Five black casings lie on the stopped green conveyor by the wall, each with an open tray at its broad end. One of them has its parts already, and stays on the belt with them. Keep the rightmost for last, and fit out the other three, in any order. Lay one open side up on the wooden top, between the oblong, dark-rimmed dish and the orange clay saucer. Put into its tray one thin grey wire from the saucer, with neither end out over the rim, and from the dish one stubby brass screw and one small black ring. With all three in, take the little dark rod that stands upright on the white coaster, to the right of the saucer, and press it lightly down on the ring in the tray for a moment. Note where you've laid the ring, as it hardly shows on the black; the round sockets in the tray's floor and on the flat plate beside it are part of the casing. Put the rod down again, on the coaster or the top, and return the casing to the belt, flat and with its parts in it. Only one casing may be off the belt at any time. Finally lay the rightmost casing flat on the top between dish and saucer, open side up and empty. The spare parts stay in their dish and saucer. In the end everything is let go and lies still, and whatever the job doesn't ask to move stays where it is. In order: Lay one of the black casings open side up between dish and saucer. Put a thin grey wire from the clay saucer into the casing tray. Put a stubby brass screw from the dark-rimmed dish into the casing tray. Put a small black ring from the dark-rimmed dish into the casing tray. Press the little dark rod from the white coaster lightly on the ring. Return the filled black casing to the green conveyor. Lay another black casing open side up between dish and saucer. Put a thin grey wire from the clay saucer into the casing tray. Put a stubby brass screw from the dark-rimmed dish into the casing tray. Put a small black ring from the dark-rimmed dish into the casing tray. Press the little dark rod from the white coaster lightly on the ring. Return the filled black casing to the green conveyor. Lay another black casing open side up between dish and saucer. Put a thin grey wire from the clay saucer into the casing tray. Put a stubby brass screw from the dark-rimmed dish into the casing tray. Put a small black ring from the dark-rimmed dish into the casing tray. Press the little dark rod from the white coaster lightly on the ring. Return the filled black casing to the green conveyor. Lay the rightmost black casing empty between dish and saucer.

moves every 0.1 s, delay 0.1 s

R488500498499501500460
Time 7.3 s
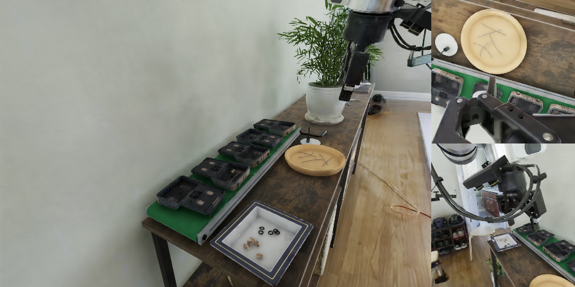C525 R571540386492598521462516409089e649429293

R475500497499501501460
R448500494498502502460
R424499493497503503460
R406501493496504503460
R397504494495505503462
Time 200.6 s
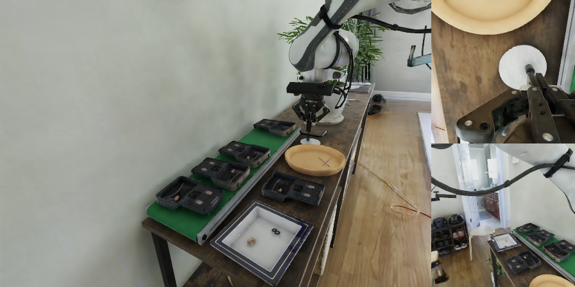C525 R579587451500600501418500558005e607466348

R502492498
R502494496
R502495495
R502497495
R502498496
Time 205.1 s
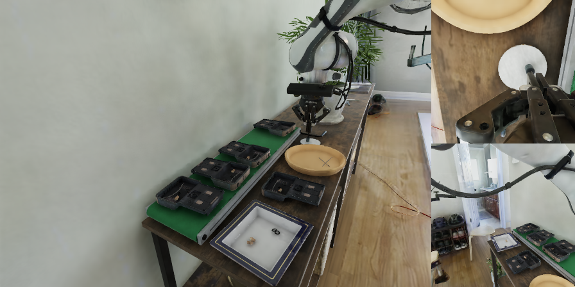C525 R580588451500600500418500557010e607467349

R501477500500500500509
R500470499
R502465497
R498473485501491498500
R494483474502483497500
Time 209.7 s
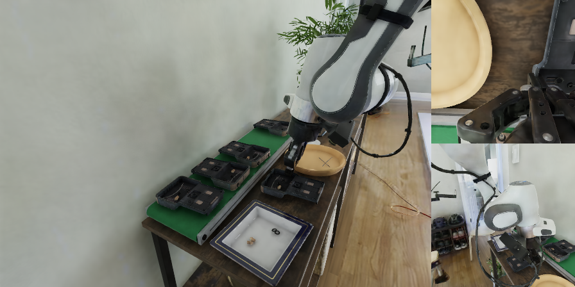C525 R544592390482598512444500417003e609446327

R504444497
R506453497
R506472507498502498497
R505488518498503497497
R499499544498504497497
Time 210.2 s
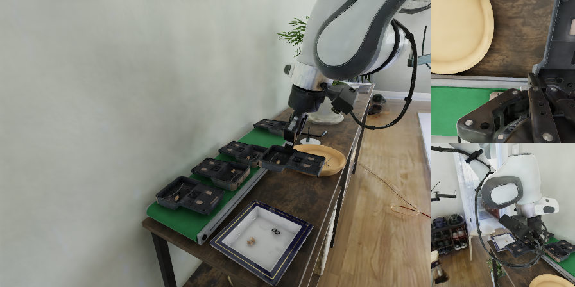C525 R543575391481597512445499417003e617439320

R492503567499505497497
R486505589499505497497
R482509602499505497497
R479512608498505497497
R477514609498505498497
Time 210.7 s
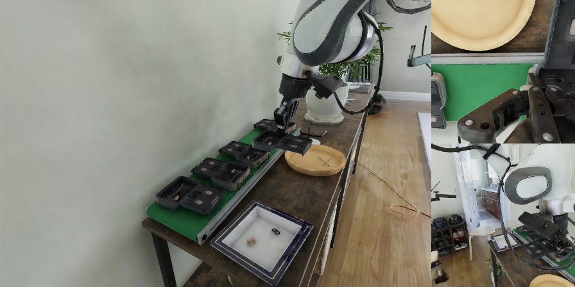C525 R542571413482597514440500420003e614445328

R476515601498504498497
R477515594498504498497
R480516572498503498497
R484517554499502498497
R488526533
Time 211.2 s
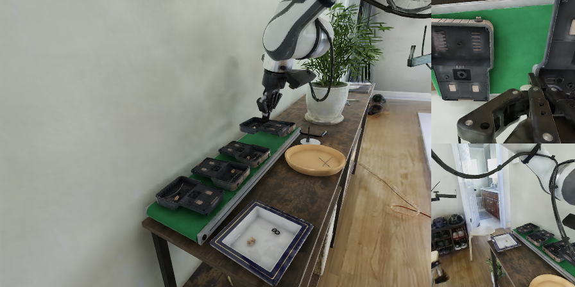C525 R537572444483598514435500424003e607461343

R492533520
R496534512
R498532509
R498526509
R498521510
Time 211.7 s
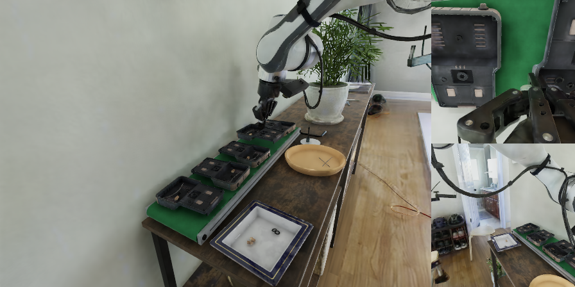C525 R535581448484598513435499424003e604469348

R497517511
R497514510
R498512510
R498510510
R498509509
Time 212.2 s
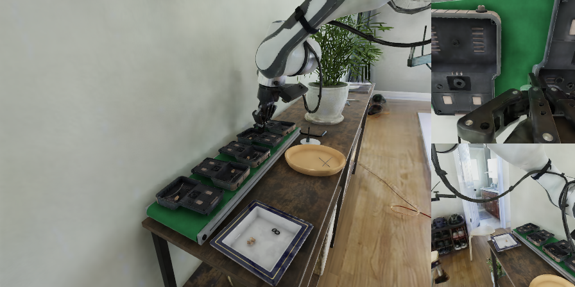C525 R535584449485598512435499424003e603471349

R498509509
R498509509
R499508508
R500506507
R500503505
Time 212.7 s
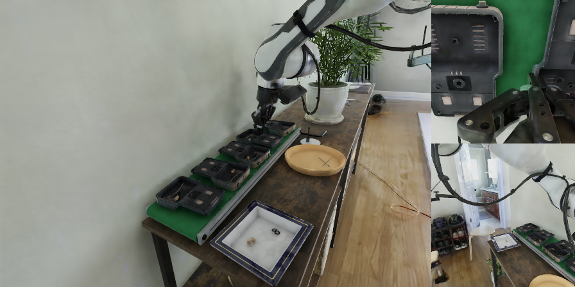C525 R535586450485598513435500424003e603473350

R501502502
R501502500
R501502499
R502502499
R502502499
R502502499
R502502499
R502502499
R502502499
R502502499
R502501499499500499517
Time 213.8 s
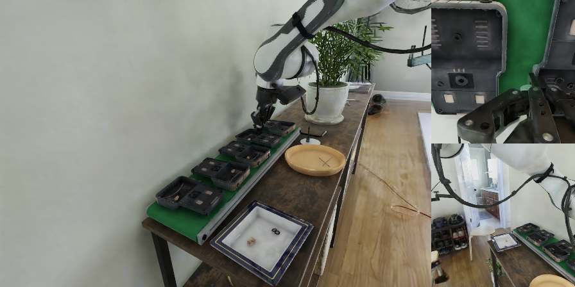C525 R534586451484598513435500424003e602474351

R502501499499500499517
R501501499499500499516
R499497499500500500507
R497486496
R497474496
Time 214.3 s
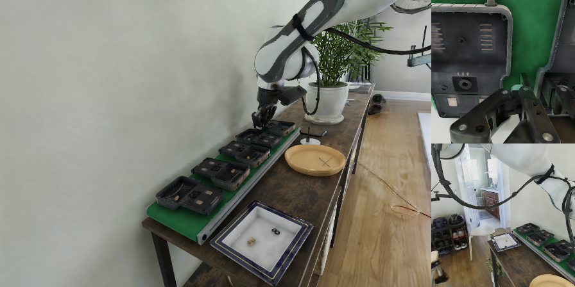C525 R535587452485598513434500424020e602475351

R499469497499500500500
R503465497498500499500
R517471497495501495500
R529479497492501491500
R536486499491501489500
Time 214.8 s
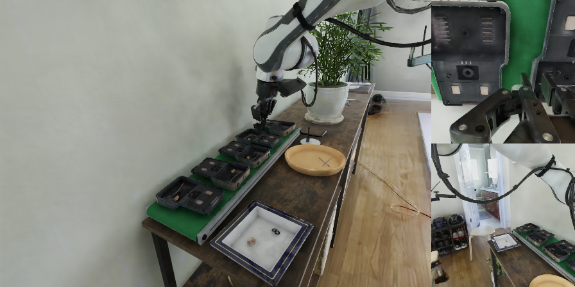C525 R536581451487599510435500424020e603473350

R538489501490501488500
R527495503493501491500
R517501505496501494500
R507503504499501497500
R502502503
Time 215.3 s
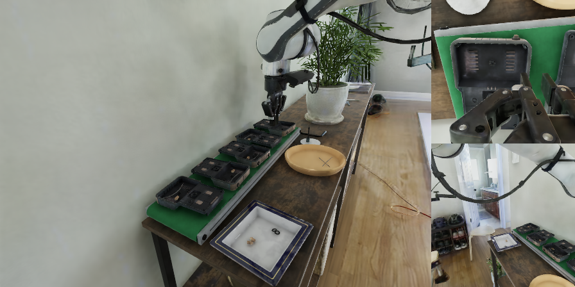C525 R547579451499600500434499424020e604474352

R501498503
R500495503
R500493503
R501493502
R501495501
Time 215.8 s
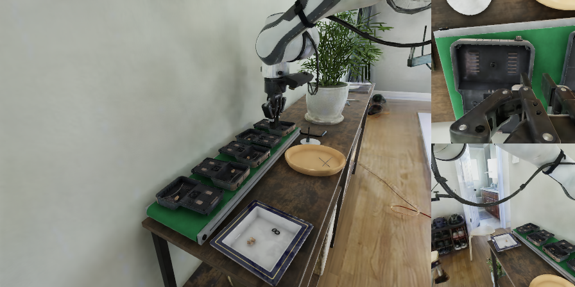C525 R548580451500600500435500424020e604476352

R501496500
R501498499
R501498499
hold
hold
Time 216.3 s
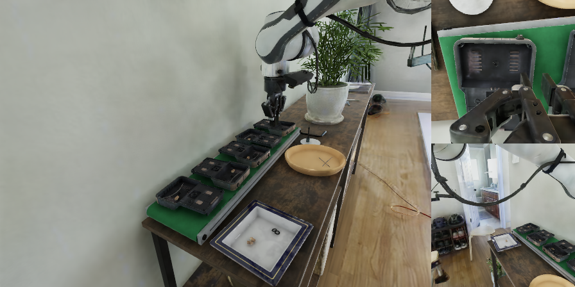C525 R548580452501600500434501425020e604476352

hold
R499499498
R499499498
R499499498
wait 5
R501507499
R501514499
R501518500
R500521501
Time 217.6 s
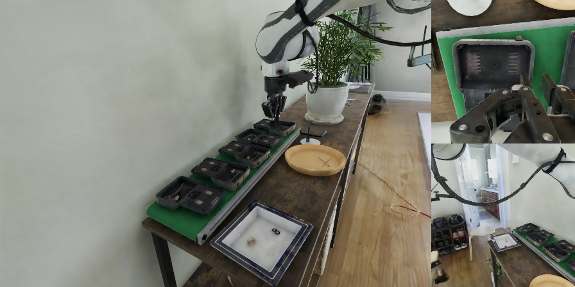C525 R548580451500600500434500425020e604475352

R499520503
R498518504
R497514506
R497510507
R496508507
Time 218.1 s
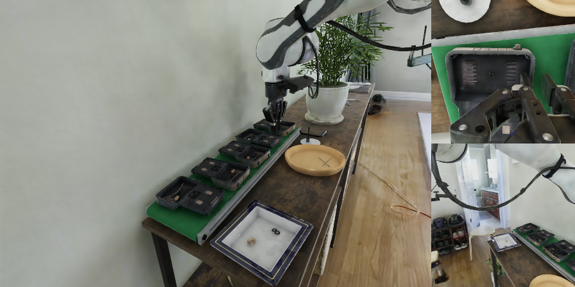C525 R549584449501600498434499425020e604477353

R496507507
R496507507
R496507507
R497507506
R498505504
R499503502
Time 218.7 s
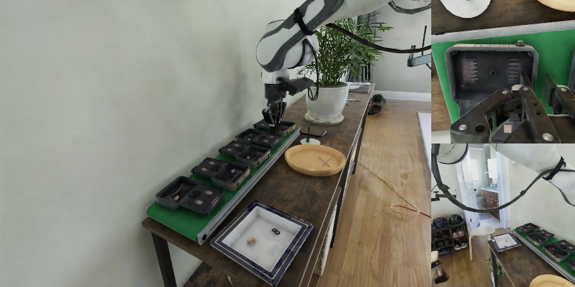C525 R548586451500600500434500425020e603478353

hold
hold
hold
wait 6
R500499500499499500480
R500499500499499500480
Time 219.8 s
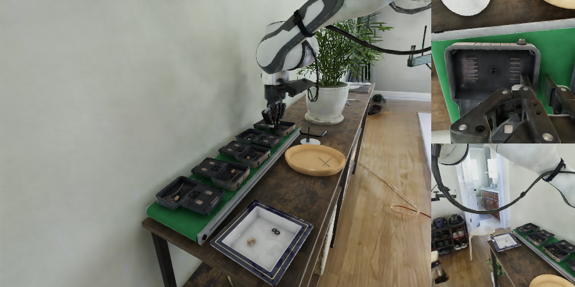C525 R548586451500600500434500425019e603478353

R500499500499499500482
R501500499499499500492
R501488499
R501476499
R500465496
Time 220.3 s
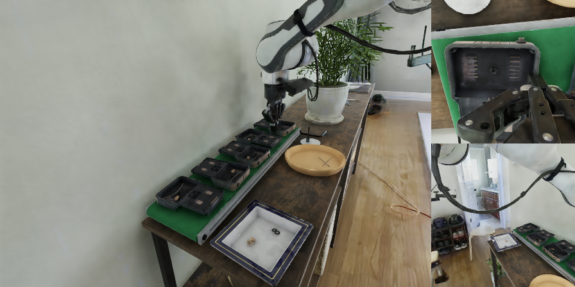C525 R548585452500600501434500425003e603478353

R501457493
R501465475
R501477458
R500489430499498499497
R500496410499497499497
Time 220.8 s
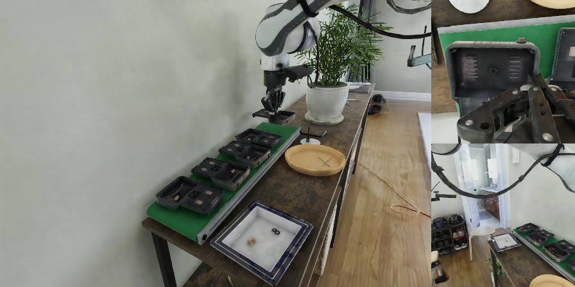C525 R546574448499600500435499424003e605471349

R501497396500497499497
R505495390
R509493388502498499497
R512492389502498500497
R514492391502498500497
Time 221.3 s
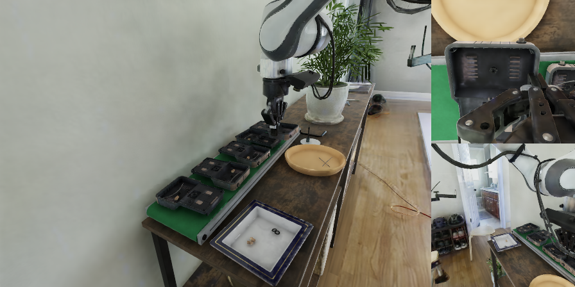C525 R540575415500600498439498421003e606454334

R514493393502498500497
R514493397503498500497
R512493401503498501497
R512501417503499501497
R512509433
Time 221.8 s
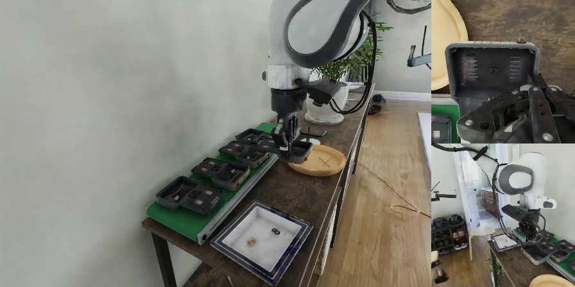C525 R539575378501600498444499417003e612441319

R513526458
R513540478
R511543491
R508542498
R504534500
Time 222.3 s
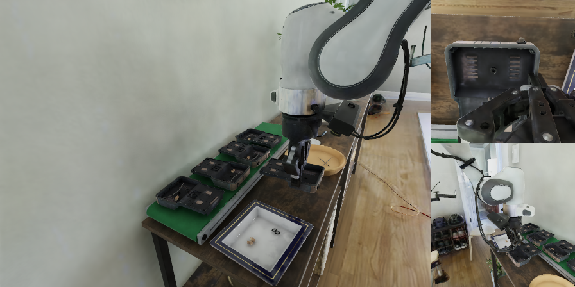C525 R541585363500600498444499417003e611440315

R503527502
R502519502
R501513503
R501509503
R501507503
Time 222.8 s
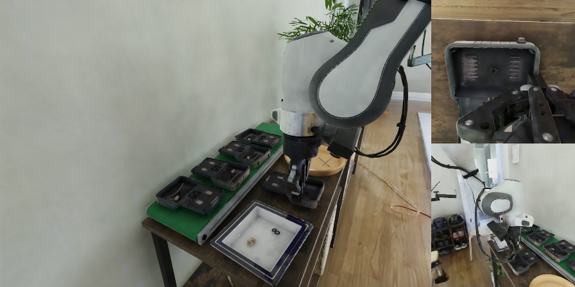C525 R542595363501600498444499417003e606444319

R500505504
R500503504
R500502504
R500501504
R501502503
R501502503
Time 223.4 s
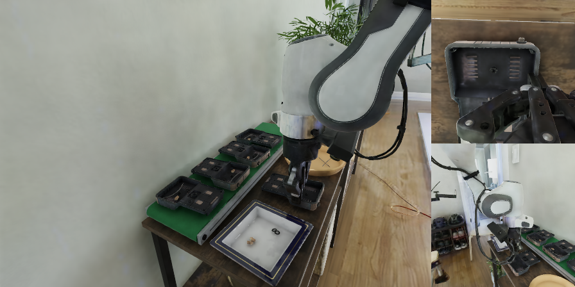C525 R542596363501600498444499417003e605445319

R501502503
R502501502
R502500501
R502500501
R502500500
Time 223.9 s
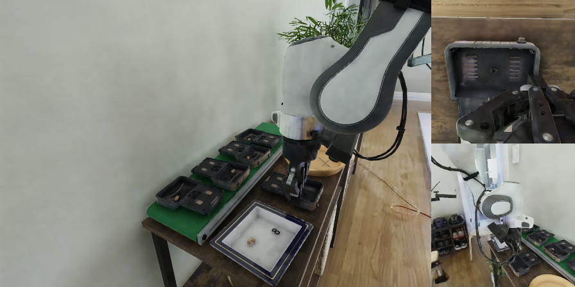C525 R541596364500600500443500418003e605445320

R502500499
R501500498
R501500498
R501500498
R501499498
R501499498
R501499498500499500540
R501499498500499500540
R501499498500499500540
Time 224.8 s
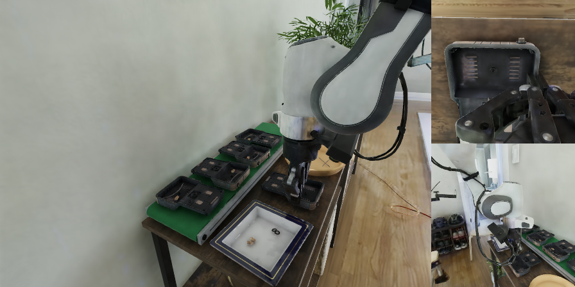C525 R542596364500600500443500418010e605445320

R500498500500500500540
R500488501500500500540
R500478501500500500537
R504460499500500500529
R509446495499500499520
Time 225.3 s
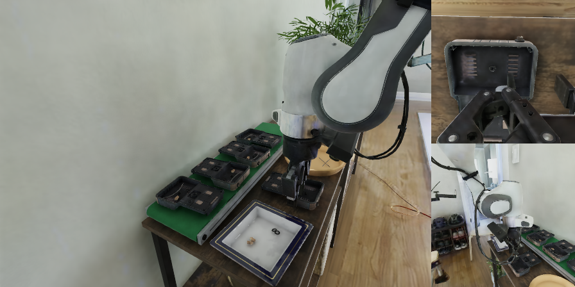C525 R541594364499600501443500418055e607443318

R521436486499500499511
R531431479
R532431478
R529432481
R520443486
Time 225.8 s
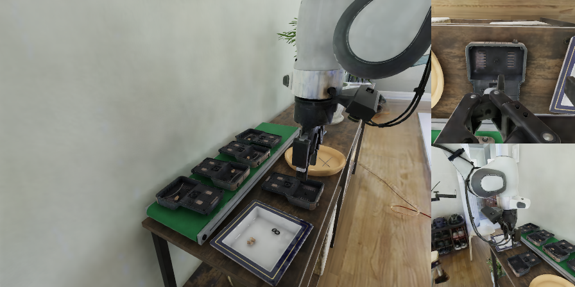C525 R546573361499600501443500418071e621434309

R513454491
R509473494
R506487495
R505496496498499497500
R504499497498499497500
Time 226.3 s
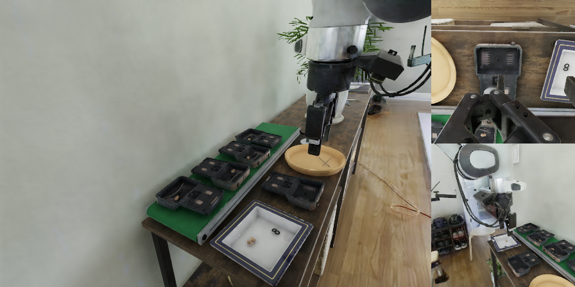C525 R549559359498600502443500418071e632430301

R503499498
R503498499
R501498500
R500497501
R498497502
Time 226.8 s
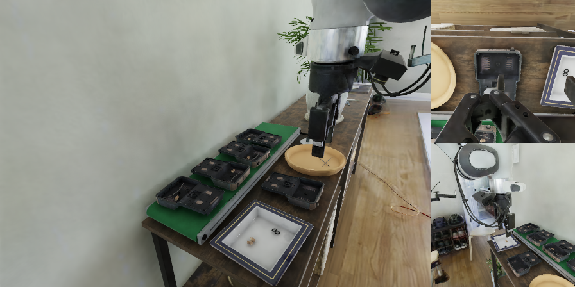C525 R551560358500600500443500418071e633430301

R498497502
R498498501
R499500501
hold
hold
